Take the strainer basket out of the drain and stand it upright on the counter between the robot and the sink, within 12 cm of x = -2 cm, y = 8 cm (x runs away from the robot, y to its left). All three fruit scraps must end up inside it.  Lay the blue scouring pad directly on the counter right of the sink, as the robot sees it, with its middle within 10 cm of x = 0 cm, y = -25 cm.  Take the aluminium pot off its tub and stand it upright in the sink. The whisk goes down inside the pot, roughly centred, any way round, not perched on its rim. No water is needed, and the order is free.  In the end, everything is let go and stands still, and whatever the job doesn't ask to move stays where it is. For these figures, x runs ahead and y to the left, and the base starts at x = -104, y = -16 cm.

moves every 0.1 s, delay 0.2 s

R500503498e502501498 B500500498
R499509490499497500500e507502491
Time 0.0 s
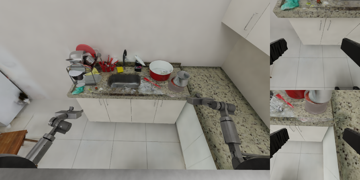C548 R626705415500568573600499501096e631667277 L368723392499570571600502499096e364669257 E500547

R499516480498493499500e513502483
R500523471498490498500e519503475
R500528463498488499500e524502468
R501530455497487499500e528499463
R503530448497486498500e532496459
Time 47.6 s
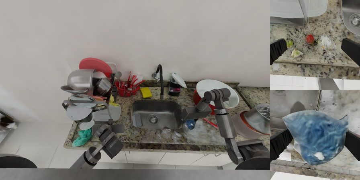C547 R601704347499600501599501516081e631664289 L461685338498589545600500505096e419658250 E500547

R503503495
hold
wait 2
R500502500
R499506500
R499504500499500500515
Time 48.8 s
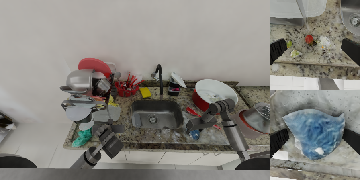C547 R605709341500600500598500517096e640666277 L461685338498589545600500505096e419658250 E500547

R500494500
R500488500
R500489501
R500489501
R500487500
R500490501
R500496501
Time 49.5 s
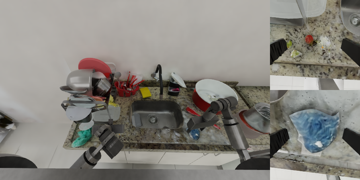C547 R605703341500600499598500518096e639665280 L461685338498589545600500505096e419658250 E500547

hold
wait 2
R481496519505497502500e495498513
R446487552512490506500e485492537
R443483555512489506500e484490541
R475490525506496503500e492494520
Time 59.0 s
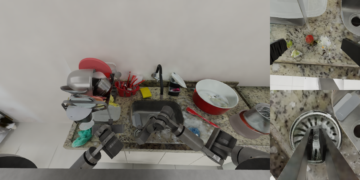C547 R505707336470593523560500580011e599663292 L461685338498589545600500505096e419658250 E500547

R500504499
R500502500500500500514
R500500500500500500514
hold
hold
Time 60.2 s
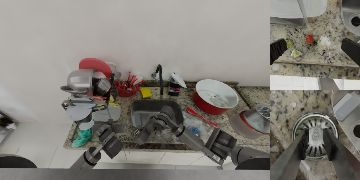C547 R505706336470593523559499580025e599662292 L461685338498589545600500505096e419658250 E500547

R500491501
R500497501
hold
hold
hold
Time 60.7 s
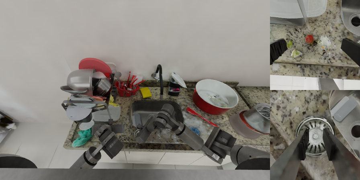C547 R505702336470593523559500580025e600662293 L461685338498589545600500505096e419658250 E500547

R508499504499501500500e505500502
R532497515497503499500e519501506
R562492529495505499500e537502510
R589484538495507499500e554501513
R609474540496508498500e566497513
R621464538498507498500e573492512
R627455531502505497500e578486508
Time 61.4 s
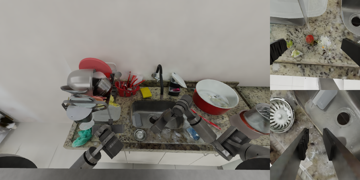C547 R543695351474595517567505574024e622661298 L461685338498589545600500505096e419658250 E500547

R623449519505504495500e576481504
R612447509506502494500e569477501
R593452501506501494500e558476499
R569462496505501494500e544479498
R539478497503500496500e525487499
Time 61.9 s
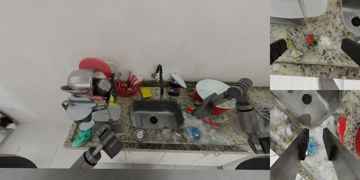C547 R606668358483595525571494571024e656653300 L461685338498589545600500505096e419658250 E500547

R514492500e509495499
R502499500
hold
hold
hold
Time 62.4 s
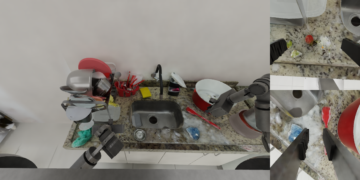C547 R616662358486595528570490570024e667648300 L461685338498589545600500505096e419658250 E500547

R506498504501501499500e501499500
R521495514501504499500e504497500
R540492526501507500500e508495499
R560489534502510499500e511493499
R579487535502513498500e514490499
R594486530501514499500e516488499
R605488521500514500500e518486499
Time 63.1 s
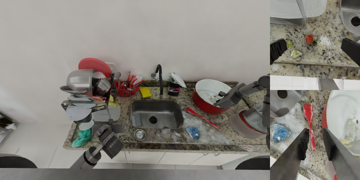C547 R643657372494594532580486558024e671645300 L461685338498589545600500505096e419658250 E500547

R609491509498514501500e519485498
R607495495497513502500e520483498
R600498483497511503500e519484496
R589502475497508504500e518484496
R574505471497506505500e517484496
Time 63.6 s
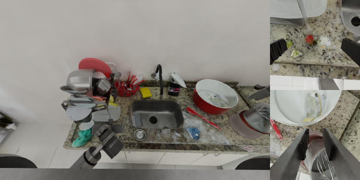C547 R702654374499596529592489537024e681637298 L461685338498589545600500505096e419658250 E500547

R557507471497504505500e515486496
R543507475498502505500e512488497
R529505481499501504500e509491498
R515502489e505495498
R505501496e502498499
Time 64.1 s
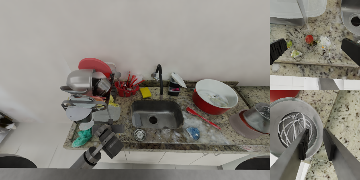C547 R731658359493597525595499532024e688630297 L461685338498589545600500505096e419658250 E500547

hold
hold
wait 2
R500505502
R500511504500500501500
R500513505
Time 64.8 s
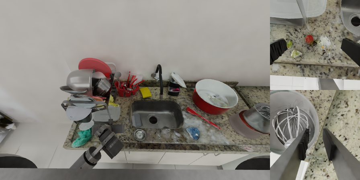C547 R733659359493597525595499532024e688630296 L461685338498589545600500505096e419658250 E500547

R500507503
R499507502
R499512503
R498513503
R498511503
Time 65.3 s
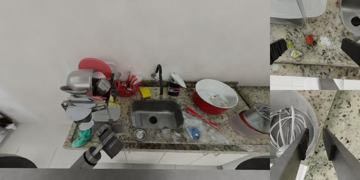C547 R733665361492597525595500532024e687631296 L461685338498589545600500505096e419658250 E500547

R499507502
R499507501
R499508502
R499508502
R499505501
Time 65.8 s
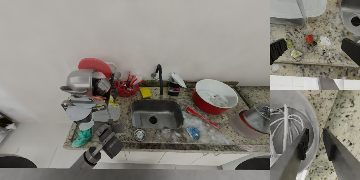C547 R732670362492597525595500532024e685633296 L461685338498589545600500505096e419658250 E500547

R499501500499500500476
R500500500499500500476
R500500500500500500493
R500500500500500500494
R500500500500500500494
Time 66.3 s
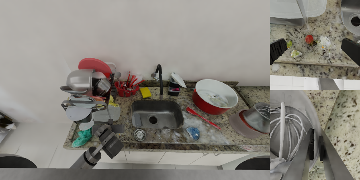C547 R732671362492597524595500532007e685633296 L461685338498589545600500505096e419658250 E500547

R500494500
R500488500
R501488500
R501488500
R500486500
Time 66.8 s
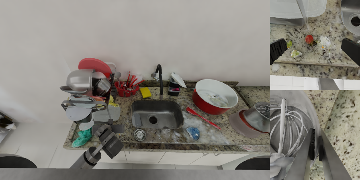C547 R732667362492597524595500532005e686632297 L461685338498589545600500505096e419658250 E500547

R500489501
R501496501
hold
hold
hold
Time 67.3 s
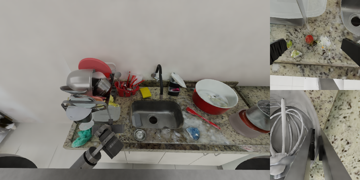C547 R732664362492597524595500532005e687630299 L461685338498589545600500505096e419658250 E500547

R491492504501500501495e499500502
R468474514502500502495e496499509
R442457522501499502495e493498515
R426451519500498502495e492496519
R425455509499497500495e491496519
R437466500498496498495e493496516
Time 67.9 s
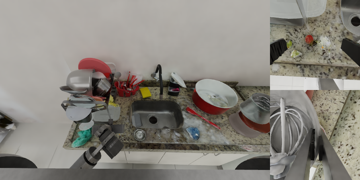C547 R713650369488596525594503533005e685630302 L461685338498589545600500505096e419658250 E500547

R461481497498497498495e496497510
R487494499e498499504
hold
hold
hold
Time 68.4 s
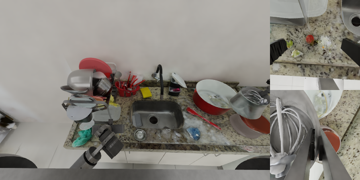C547 R690638369489597522593503536005e681629309 L461685338498589545600500505096e419658250 E500547

hold
R490503505e495503502
R464511516500498501495e484509509
R431519527500495501495e470516516
R402523532500492502495e458519520
R383522527501490503495e451519522
R376518517501489503495e449517520
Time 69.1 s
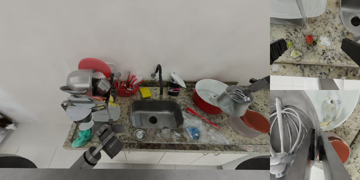C547 R661645380485597521590505543005e670634314 L461685338498589545600500505096e419658250 E500547

R383512506501490503495e453512518
R407507498501492503495e463508513
R443503495501494502495e477504507
R480501497e492501503
R497500500
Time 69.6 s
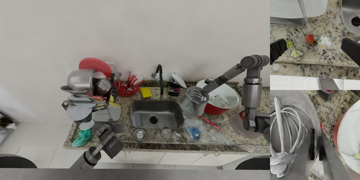C547 R608651384476595520582508557005e650640322 L461685338498589545600500505096e419658250 E500547

hold
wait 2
R497504502e498501500
R489513508499502501495e494504499
R480526515498505502495e488507497
R471539520497507502495e482511495
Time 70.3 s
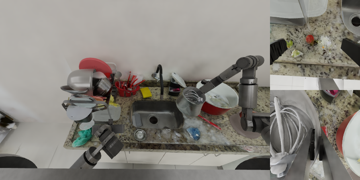C547 R606653385476595521582508556005e647641322 L461685338498589545600500505096e419658250 E500547

R464552521496508501495e477513493
R460563519497508501495e474515490
R458571514497508500495e473517487
R458577507497507498495e471516486
R460579501499506497495e471515484
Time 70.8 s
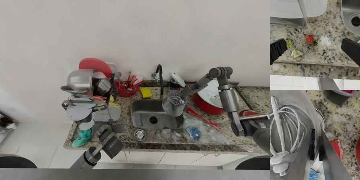C547 R586685397477595520590513541006e635649318 L461685338498589545600500505096e419658250 E500547

R463578494500505496495e473514483
R467573488500504496495e474512484
R472563485500502496495e477510485
R477551485501501496495e480507488
R483537487e486506490
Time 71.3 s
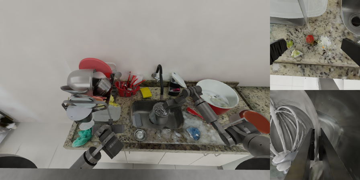C547 R568722396485596522594507532006e622655311 L461685338498589545600500505096e419658250 E500547

R490521491500500499495e492503494
R497507496e497501498
hold
hold
hold
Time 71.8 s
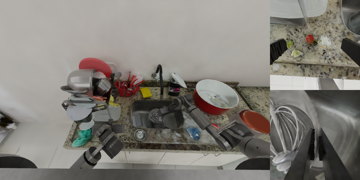C547 R562736391489597523595504532006e616658307 L461685338498589545600500505096e419658250 E500547

hold
R500502500
R499504501
R499505500
R500505500
R500503500500500500517
R499500500500500500517
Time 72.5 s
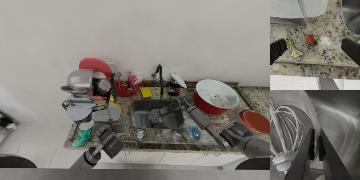C547 R562738392489597523595504531006e616658307 L461685338498589545600500505096e419658250 E500547

hold
hold
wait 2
R501494498
R502488497
R502487497
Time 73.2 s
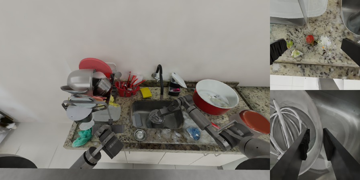C547 R562737391489597523595504532022e616658307 L461685338498589545600500505096e419658250 E500547

R501488498
R502489498
R502488497
R502487497
R501489498
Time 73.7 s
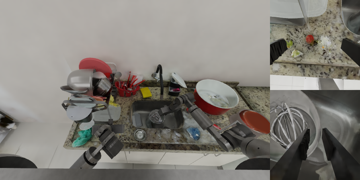C547 R563730390489597523595504532022e618658306 L461685338498589545600500505096e419658250 E500547

R500495499
R500499500
hold
hold
R501496498e502501499
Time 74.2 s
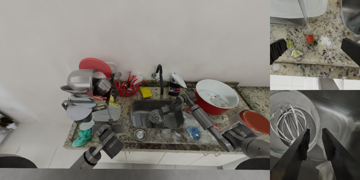C547 R563728389489597523595504532022e619659305 L461685338498589545600500505096e419658250 E500547

R503486493e504502496
R505474486e508504492
R508465480500499500500e511505490
R513460475e512505488
R517458471501500499500e513506486
R519461470e513505487
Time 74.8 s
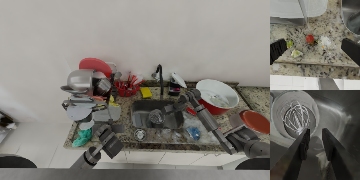C547 R567712380489597523595504532022e623660301 L461685338498589545600500505096e419658250 E500547

R519467472501500498500e512504489
R516475477e509503492
R510485486501501499500e506502495
R504495495e502501498
hold
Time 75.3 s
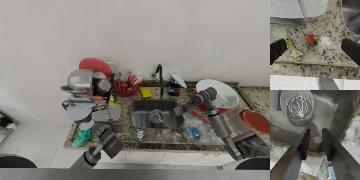C547 R576696366492597524595500531022e628662296 L461685338498589545600500505096e419658250 E500547

hold
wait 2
L496504498498499500500e497501502
L488517494493497499500e490506508
L479529490488496499500e481510516
L473532488485495499500e476512520
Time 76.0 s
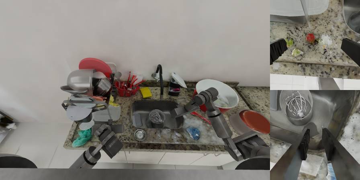C547 R576696366492597525595500531022e629662296 L459689336498592540600499507096e416659252 E500547

L471528488485495498500e475511521
L474520490487496499500e477508518
L483511494492497500500e486505513
L493503499e495502504
hold
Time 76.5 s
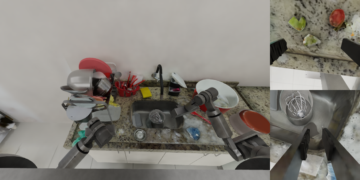C547 R576696366492597525595500531022e629662296 L446702330498599516599500514096e406664260 E500547

hold
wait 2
L501502501500500500495
L501504501500500500495
L501506501500500500493
L501508501500500500495e487503510
